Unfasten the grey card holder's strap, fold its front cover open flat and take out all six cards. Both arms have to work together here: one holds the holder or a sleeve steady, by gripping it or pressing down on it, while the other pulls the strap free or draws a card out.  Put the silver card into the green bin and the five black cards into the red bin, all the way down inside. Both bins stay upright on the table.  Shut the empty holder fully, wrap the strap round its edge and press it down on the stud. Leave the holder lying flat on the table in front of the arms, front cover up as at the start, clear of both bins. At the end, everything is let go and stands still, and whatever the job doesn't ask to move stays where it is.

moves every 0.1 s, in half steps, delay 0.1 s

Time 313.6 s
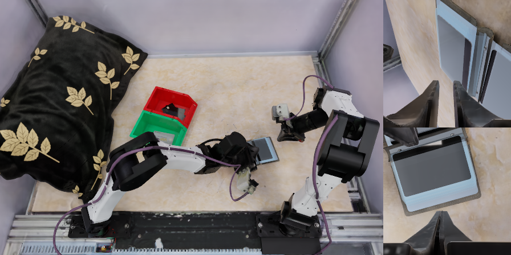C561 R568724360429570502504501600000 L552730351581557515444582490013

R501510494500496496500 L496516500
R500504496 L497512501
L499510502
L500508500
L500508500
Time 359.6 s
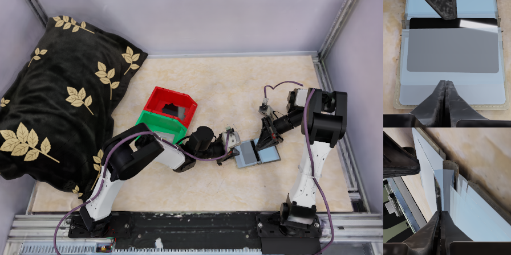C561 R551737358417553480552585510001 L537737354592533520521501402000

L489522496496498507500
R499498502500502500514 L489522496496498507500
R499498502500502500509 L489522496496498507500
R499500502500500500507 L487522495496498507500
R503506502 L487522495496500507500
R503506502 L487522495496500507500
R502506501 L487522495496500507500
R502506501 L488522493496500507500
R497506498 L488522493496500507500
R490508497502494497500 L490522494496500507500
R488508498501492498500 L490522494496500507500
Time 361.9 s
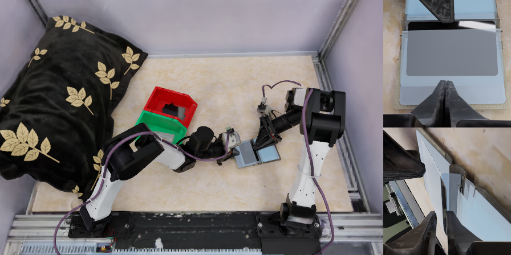C561 R549737359417552479551585510011 L537738354592533521521502402000

R501504498 L488522493496500507500
R501504498 L490520494496500507500
L490522494496500507500
L488522493496500507500
L488522493496500507500
L488522493496500507500
L488522493496500507500
L488522493496500507500
R503504499 L488522493496500507500
R504504497 L490522494496500507500
R504504497 L490522494496500507500
R504504497 L490522494496500507500
R503504499 L488522493496500507500
R504504497 L490522494496500507500
R503504499 L490522494496500507500
R503504499 L488522493496500507500
R501504498 L488522493496500507500
R501504498 L490522494496500507500
R501504498 L488522493496500507500
L488522493496500507500
L490522494496500507500
L490520494496500507500
L490520494496500507500
L488522493496500507500
L488522493496500507500
R503502499501500498507 L488522493496500507500
R503500499500500500507 L488522493496500507500
R503500499500500500507 L490520494496500507500
R503504499 L488522493496500507500
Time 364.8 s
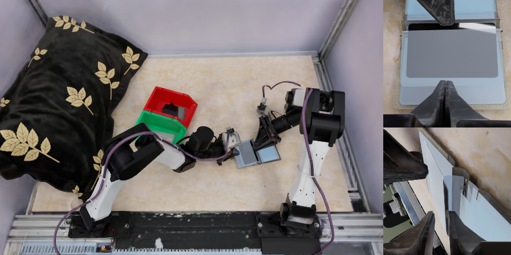C561 R549736359416550480550586509015 L537738354592533521521502402000

R503504499 L490522494496500507500
R503504499 L490520494496500507500
R504504497 L488522493496500507500
R504504497 L488522493496500507500
R503504499 L490522494496500507500
R503504499 L490520494496500507500
R504504497 L490522494496500507500
R504504497 L490520494496500507500
R503504499 L488522493496500507500
R503504499 L488522493496500507500
R504504497 L490520494496500507500
R503504499 L488522493496500507500
R503504499 L488522493496500507500
R503504499 L488520493496500507500
R503504499 L490520494496500507500
R501504498500496496494 L490520494496500507500
R497506498500496496494 L490522494496500507500
R499506497499496497495 L488522493496500507500
R498502499 L488522493496500507500
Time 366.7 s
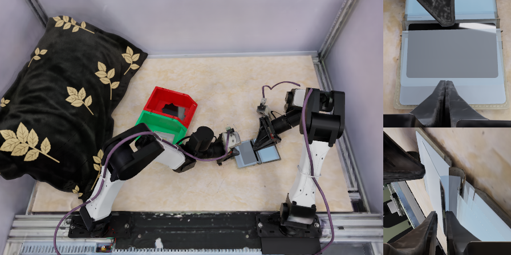C561 R549737359417551479550586510009 L537738354592533521521502402000

L488520493496500507500
L488522493496500507500
L490520494496500507500
L488522493496500507500
L490520494496500507500
L488522493496500507500
L488522493496500507500
L488522493496500507500
L490520494496500507500
L488522493496500507500
L488522493496500507500
L490520494496500507500
L488522493496500507500
R499500502501500498495 L488522493496500507500
R501502503500500500495 L490520494496500507500
L490520494496500507500
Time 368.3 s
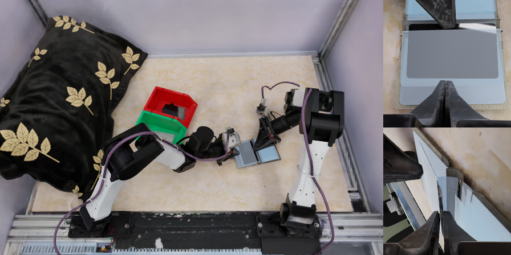C561 R549738358417552479551586510003 L537738354592533521521502402000

L488522493496500507500
L488522493496500507500
L488522493496500507500
R499498502500500500506 L488520493496500507500
L488522493496500507500
L488522493496500507500
L488522493496500507500
L488522493496500507500
L490520494496500507500
L490520494496500507500
L488522493496500507500
L488522493496500507500
L488520493496500507500
L488522493496500507500
L488522493496500507500
L488522493496500507500
R505496503501502503500 L488522493496500507500
R511494504502504505500 L488522493496500507500
R516492504501506507500 L488522493496500507500
R519490506501506510500 L488522493496500507500
R518490505502506508500 L488522493496500507500
R524488506502506508500 L488522493496500507500
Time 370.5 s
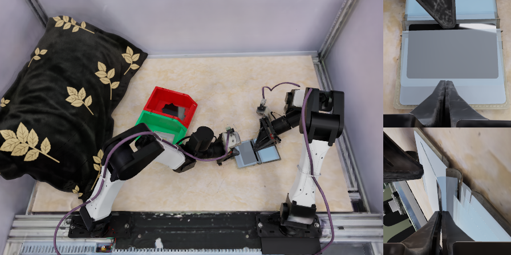C561 R549738358415549479548587509002 L537738354592533521521502402000

R528488507503508506500 L488522493496500507500
R527488508502508505505 L490522494496500507500
R526488507503508504500 L490520494496500507500
R526488507502506501500 L488522493496500507500
R524488506503506499500 L488522493496500507500
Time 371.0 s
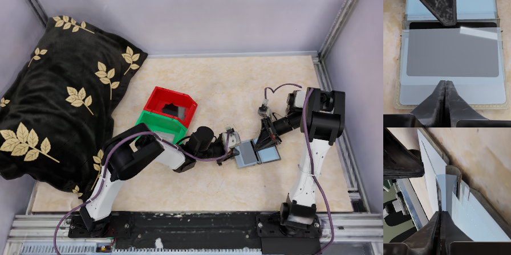C561 R550738358413546480545589509001 L537738354592533521521502402000

R523488508 L490520494496500507500
R523488508503506499500 L488522493496500507500
R523490508 L488522493496500507500
R523490508 L488522493496500507500
R521490507 L488522493496500507500
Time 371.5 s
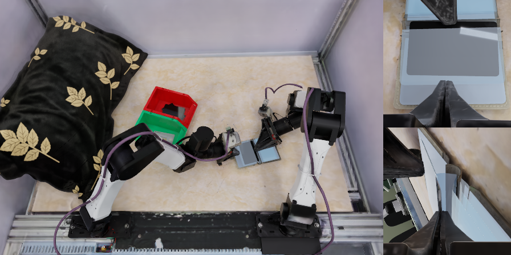C561 R550738358413545480545589509001 L537738354592533521521502402000

R521490507 L488522493496500507500
R521490507 L488522493496500507500
R521490507 L488522493496500507500
R521490507 L488522493496500507500
R521490507 L488522493496500507500
R521490507 L488520493496500507500
R521490507 L488522493496500507500
R518486508504504497504 L488522493496500507500
R513482509 L488522493496500507500
R514482508 L488522493496500507500
R516482509 L488522493496500507500
R516482509 L488522493496500507500
R516482509 L488522493496500507500
R516482509 L488522493496500507500
R516482509 L488522493496500507500
R514484508 L488522493496500507500
R514484508 L488522493496500507500
R514484508 L490520494496500507500
R514484508 L488522493496500507500
R514484508 L488522493496500507500
R514484508 L488522493496500507500
R513484509 L488522493496500507500
R516480509505502496500 L488522493496500507500
R517478510506504497500 L488522493496500507500
R520474509506504497500 L488522493496500507500
R522472510509506496500 L488522493496500507500
R522472510507506495500 L488522493495500509500
R517472510506504497500 L488522493495500509500
